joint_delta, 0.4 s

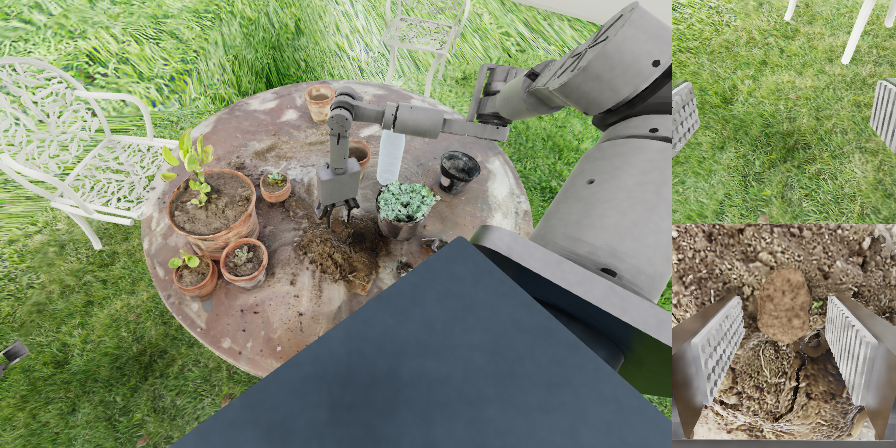R joints -66 61 63 -97 50 92 58, 452 -351 65, 1 -1 -100, -26 -96 1, 43. L joints 75 104 -95 -78 10 43 -19, 602 449 41, 73 2 -68, 2 -100 -1, 81. Torso joints 154. Base. Head -36 54. Camera 47 -36 777, 45 -35 -82, -59 -81 1

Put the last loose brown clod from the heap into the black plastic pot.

R496506497510492490495501 B500500500 E501499
